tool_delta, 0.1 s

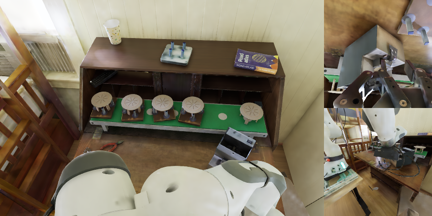R 231 823 296, -7 73 68, -99 1 -12, 39. Camera 947, -3 77 63, 100 4 0

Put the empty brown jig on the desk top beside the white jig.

R521521503492497494501
